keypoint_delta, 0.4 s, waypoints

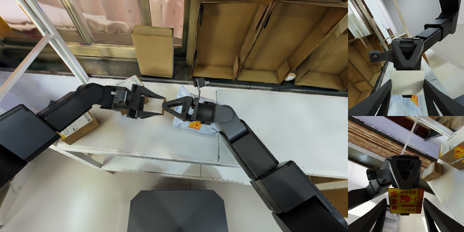R -20 402 263, -98 -1 18, 6 90 42, 54. L -41 401 266, 99 0 -17, -16 42 -89, 47. Base. Camera 651, 0 87 50, 100 0 0

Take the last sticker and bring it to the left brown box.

R500500500501508504500493497 L500500500501497503500501495 B500500500
